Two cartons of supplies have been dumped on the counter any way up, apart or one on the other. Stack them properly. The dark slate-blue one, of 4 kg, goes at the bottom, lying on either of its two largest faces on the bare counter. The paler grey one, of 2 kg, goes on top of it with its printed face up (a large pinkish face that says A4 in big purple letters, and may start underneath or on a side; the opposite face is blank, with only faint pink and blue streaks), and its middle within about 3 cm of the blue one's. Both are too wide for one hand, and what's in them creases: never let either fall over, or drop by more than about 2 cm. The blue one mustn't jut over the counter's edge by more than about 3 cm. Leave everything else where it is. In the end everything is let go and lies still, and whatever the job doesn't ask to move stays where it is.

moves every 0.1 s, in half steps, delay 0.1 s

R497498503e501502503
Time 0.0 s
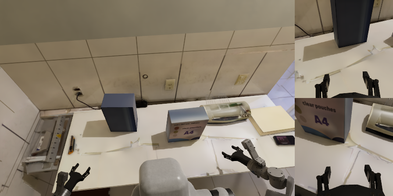C548 R615729347464557574589497545073e611725231 L399735327528527592596497471072e432720205

R482496512502494505500e504508512
R464490527507488509500e510516525
R447482537510484513500e513524537
R431472546513480516500e518530552
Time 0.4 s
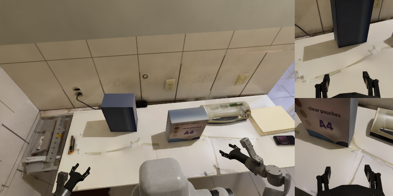C548 R609728350458553574587500550073e612727234 L399735327528527592596497471072e432720205

R418464552514474518500e522532564
R406456554516470519500e526530577
R394446551516464519500e528528588
R388436544515462517500e529520597
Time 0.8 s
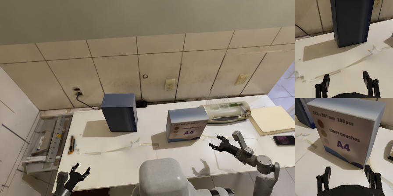C548 R592721360438539568575505566073e616733247 L399735327528527592596497471072e432720205

R385428537514460514500e530512604
R385428526515458510500e529502608
R386426516515458506500e527490607
R393428505513460501500e528476605
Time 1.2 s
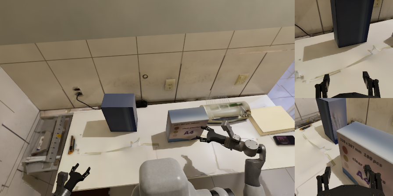C548 R568707366417526550552503585073e622734268 L399735327528527592596497471072e432720205

R402434498510462497500e527464601
R413442492507466492500e526452594
R427450489506470490500e526444583
R440456488505474487500e524436571
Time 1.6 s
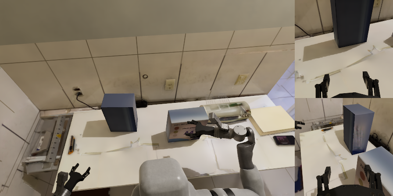C548 R548695365407526527528497596073e627727287 L399735327528527592596497471072e432720205

R455462489504480484500e522432560
R468468490502484484500e520430547
R479474494501488486500e519432533
R491478496501494486500e517434522
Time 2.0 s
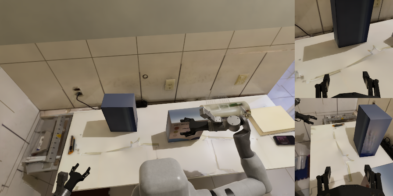C548 R539688363407535514513494599073e632714298 L399735327528527592596497471072e432720205

R498480499501498486500e515440510
R506482502501500487500e513446505
R509484504499502491500e511454500
R511486504498504493500e510462495
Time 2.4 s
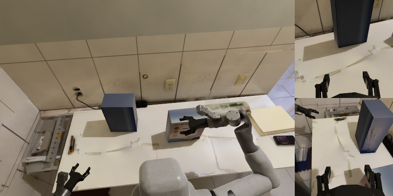C548 R539684362411543512510493599073e635702300 L399735327528527592596497471072e432720205

R511490504498504493500e508470495
R509492504e506478496
R506494502e503488497
R504496501e501496498
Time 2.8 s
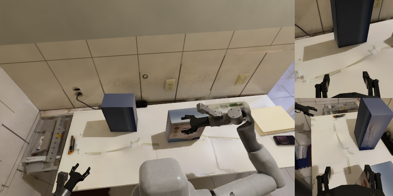C548 R541683363413547514512494599073e636697300 L399735327528527592596497471072e432720205

hold
hold
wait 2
R501500509502502501500e499502504
R500496534507502505500e491512518
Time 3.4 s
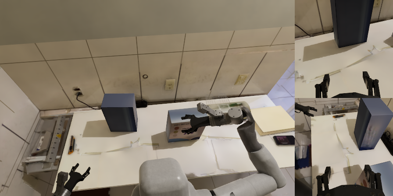C548 R541682363413546514512494599073e636697300 L399735327528527592596497471072e432720205

R494496571512502509500e480524541
R489498601513504511500e465534562
R476506622515504512500e451538575
R459518634517502511500e436538587
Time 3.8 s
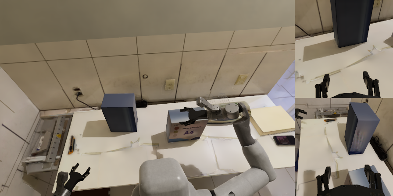C548 R540682379411540520515485598073e630701309 L399735327528527592596497471072e432720205

R437536639517500507500e421534594
R414552632515498499500e405524594
R390566616516494491500e393514592
R372572596517490485500e386502584
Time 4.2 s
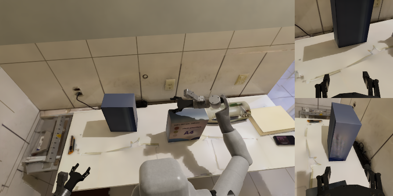C548 R527692408410537525516472595073e614707327 L399735327528527592596497471072e432720205

R363576576517488479500e384492573
R366574553518486477500e387486559
R376566531516484476500e397482544
R397556518513486477500e412480532
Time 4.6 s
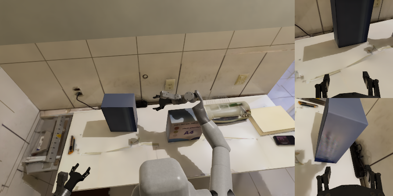C548 R501708422415548523502458591073e592706341 L399735327528527592596497471072e432720205

R424538507512488481500e434482520
R455522504509492488500e461490511
R480508501e483496504
R496502500
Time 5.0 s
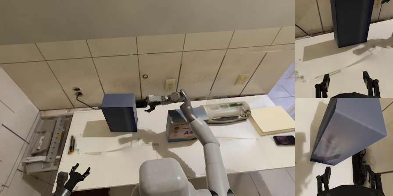C548 R488715424419555521490452587073e580703345 L399735327528527592596497471072e432720205

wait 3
L499500502e499504502
L494502510503498493500e495512509
L489504522506496485500e491526518
L484506535508494480500e487538529
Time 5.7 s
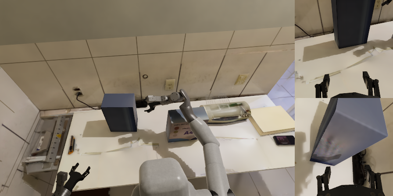C548 R487715424420556521490452587073e580703345 L398735329528525593596494472072e431722206

L483506549510494474500e480548540
L483510560512496468500e476554551
L485510571512498464500e473558563
L488512586512500459500e471560575
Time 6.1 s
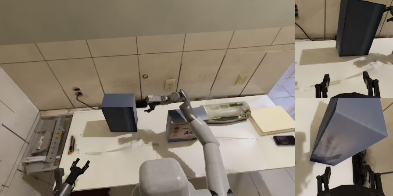C548 R487715424420555521490452587073e580703345 L395736337529514595595480475072e428730213

L494510598510502459500e468558586
L501510608507504460500e467554595
L510504618505508459500e466546605
L519498623502512462500e463534612
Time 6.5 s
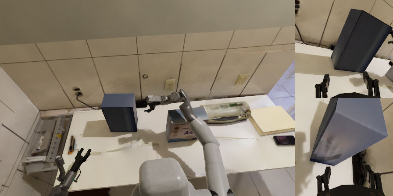C548 R487715424419555521490452587073e580703345 L394739359532498595582451471072e421742232

L524490625500516466500e461522618
L528482627497516469500e462510620
L529476623493516474500e462496618
L528466616493518480500e463484617
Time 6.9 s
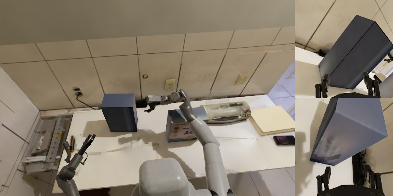C548 R487715424419555521490452587073e580703345 L399738384540491591564432465072e414746255

L523460608491518484500e465472611
L516454596490514487500e466462603
L510452585488512491500e470454589
L502450572487510495500e471448581
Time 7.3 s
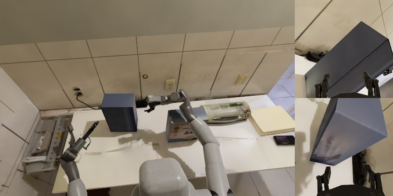C548 R487715424419555521490452587073e580703345 L403732402548492587552423464072e407742274

L491448561488508498500e473444569
L485448550490504498500e475444559
L478450539490502498500e479446548
L478454528491502501500e483450538
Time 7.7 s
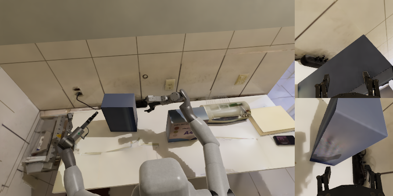C548 R487715424419555521490452587073e580703345 L402721416553498584547417469072e402730289

L474458522493500502500e486456531
L477466515496498500500e489464522
L481476510496498500500e490474513
L490488505e495482509
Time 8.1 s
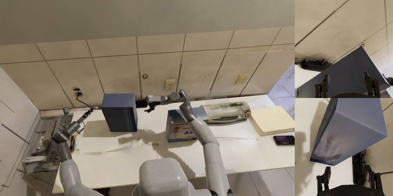C548 R487715424420555521490452587073e580703345 L398714419553501584547416472072e399722295

L495494502e499492504
hold
hold
hold
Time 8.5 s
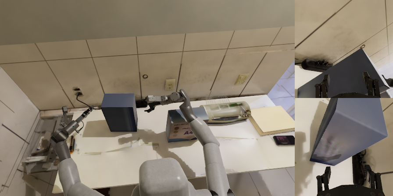C548 R487715424420555521490452587073e580703345 L397712420553503585547416473072e399720296

hold
R492500499500502500460 L510500506500500500460
R481498499500502500460 L520498514500500500460
R475498497498500499460 L528496517501502498460
R477500499498500499460 L526494516501500498460
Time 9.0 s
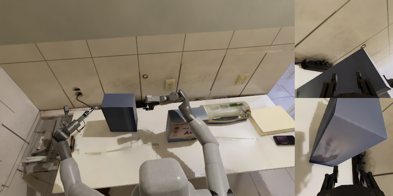C548 R485715424420555522491452587035e579703345 L399713422553504584547416474035e399721297

R478500500500500500471 L526494516500500500472e499496502
R487500499499500502489e501486503 L518496509502502501489e493490497
R487500499e501484503 L513502510
R490502505 L518498514
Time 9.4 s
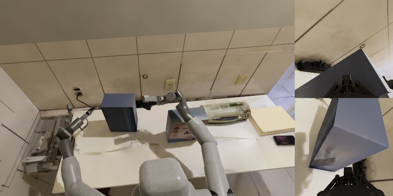C548 R481714424419555521491453588000e576701346 L403712424554503584547416473000e400720298

R478500500 L526496516
R477498499 L528496517
R478498500 L526494516
R487500501 L517494511e497494501
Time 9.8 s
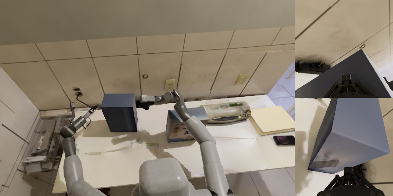C548 R477714424419555521491452587000e574700346 L408712427554504584547416474000e401721299

R483500500 L520496504e494496493
R478502500e490486503 L523502501
R473500498e486482503 L531504497
R487502501 L520502499
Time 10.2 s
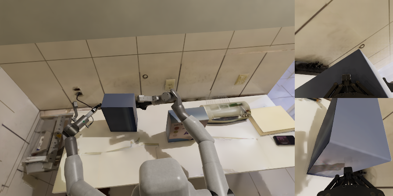C548 R473714424419554521491453588000e572698347 L411712428554503584547416473000e401721299

R485498494 L520500497501504498500
R482494491499498502500 L525498497
R481494488 L525500497501506498500
R480492486501496503500 L534500496501508498500e494492498
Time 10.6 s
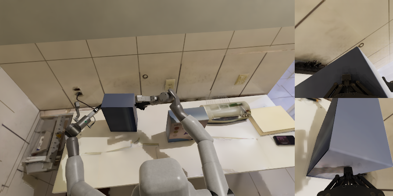C548 R470714424419555521491453588000e570697347 L415712428554503584547416473000e401722298

R472488478501494503500 L545500494499512497500e496492500
R470488478500492504500 L548500493500512500500
R463484473502490505500 L557498492501514498500
R457480466502490505500e493490502 L566496489501518496500
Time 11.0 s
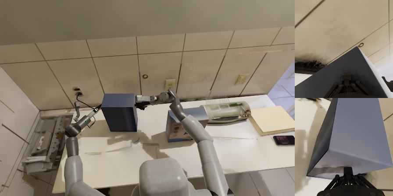C548 R470714424419555521491453588000e570697347 L415712428554503584547416473000e400721298

R452476462502488507500e493488502 L573492488501518496500
R448472458503486508500 L579488486502520494500
R448470446503486508500 L579488475502520494500
R450468435501486509500 L577484463502518494500
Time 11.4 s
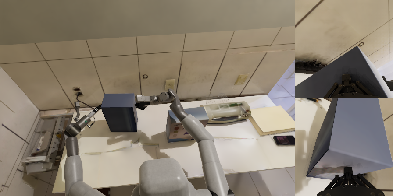C548 R470714424419555521491453588000e571696347 L415712428555504583547416473000e400721297

R450468429501486509500 L575484456502516494500e485504466
R452468430500486511500 L576484454502516494500e484502464
R452468430500486511500 L576484454501518496500
R453468432500486511500 L576482454501518496500
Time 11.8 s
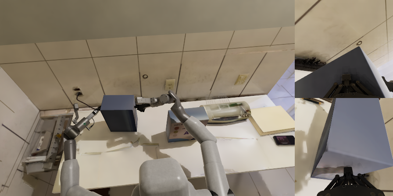C548 R470713419419554521491453588000e575698347 L415711423555504584547416473000e397720292

R453468432501486509500 L574482454502518494500
R455470433501488509500 L574484454502518494500
R455470433502488511500 L574484454502516494500
R457472434502488511500 L572486453502516494500
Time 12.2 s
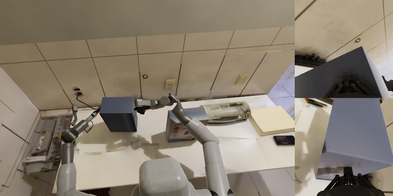C548 R470712413418553520491454588000e579701346 L415710417555505583547415474000e394719286

R457472434501488509500 L572486453502516494500
R459474435501488509500 L570486452502516494500
R461474435501488509500 L571486450502516494500
R462474438501488509500 L569486454502516494500
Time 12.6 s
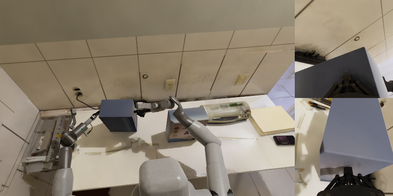C548 R470712407417552519491454588000e582703345 L415710411555505584547415475000e391718279

R461476440501488509500 L569488454502516494500
R462476438500488511500 L568488453502516494500
R463478436500490511500 L568488451502516494500
R465478437501490509500 L567488449502516494500
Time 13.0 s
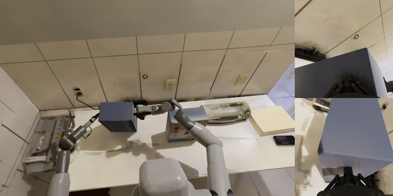C548 R470712402416551518492455589000e585706343 L414710406554506584547415476000e389715272

R465478437503488510500 L567488449502516494500
R466478438503490510500 L565488450502516494500
R466478444501490509500 L565488454502516494500
R466480444501490509500 L565488454502518494500
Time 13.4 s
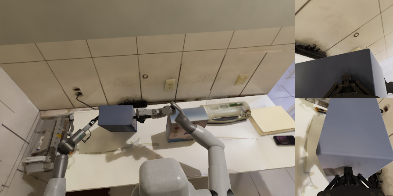C548 R469713396415549518492455589000e588709342 L414711400553507584548415477000e387710265

R467480442501490509500 L564490452502518494500
R468482440501490509500 L565490450502516494500
R469482441501490509500 L565490450502516494500e508518469
R470482439501490509500 L565490448502516494500e512534470
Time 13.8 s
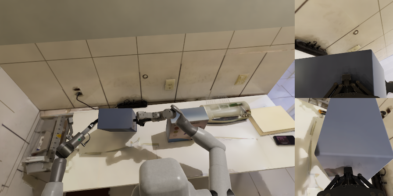C548 R469714391414548517492455589000e590711340 L414712395554507584548415477000e387707260

R470484439501490509500 L565490448502514494500
R470480450501490509500 L565488459501514496500
R471482452501490509500 L565488459501516496500
R472484446503492510500 L565490454501516496500
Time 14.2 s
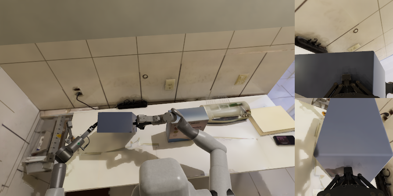C548 R469715386413547516492456589000e591713339 L414713390553507585547415478000e389712255

R472486444503492510500 L564492452502516494500
R472486444501492509500 L564492452503516497500
R472486444501492509500 L566492453501516496500
R472486444501490509500 L566492453501516496500
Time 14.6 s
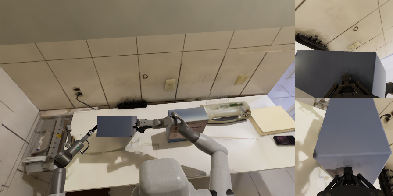C548 R469717380413546516493456590000e594717336 L414715384552508585547415479000e392717250

R473484453501490509500 L565488461503518497500
R472484455501492509500 L564490463503518497500
R474486451503492510500 L565492459502516494500
R474490447503492510500 L565494454502516494500
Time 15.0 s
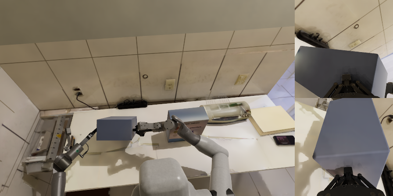C548 R469719375412545515493457590000e595719334 L414717380552509585548415479000e394720247

R474490447500492511500 L565496454501516496500
R475490447500492511500 L565496454501516496500
R475490449501492509500 L564494456501516496500
R475484458502492507500 L565490465504518495500
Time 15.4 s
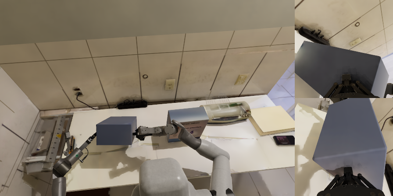C548 R469722370411543514494457590000e597723332 L414720374552509585547414481000e397724242

R475486460503494510500 L564490467504518495500
R474490456503494510500 L564494463502516494500
R476492452501492509500 L564498458502516494500
R476492452501492509500 L564498458501516496500e510494474
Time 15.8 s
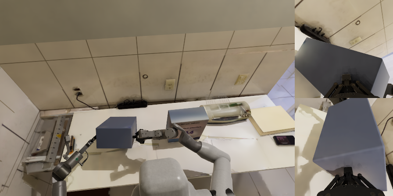C548 R469724367410542514494458590000e598725330 L414722371552509585547414481000e400725239

R476492452502492511500 L563498460501516496500e508490473
R475492454502492511500 L562498462504516495500
R476486463503494510500 L563490471504516495500
R476486463503494510500 L563492471502516494500
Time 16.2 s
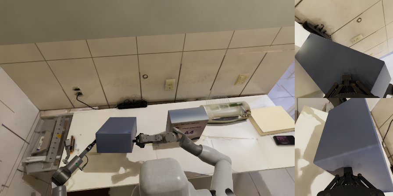C548 R469728361409540513494459591000e600728326 L414726365551510585548414482000e403725234

R475490460503494510500 L562496468502516494500
R474494456503492510500 L561500466502516494500e507488477
R474494456502492511500 L561500466502516494500e504484478
R474494456500494511500 L561502466502516494500
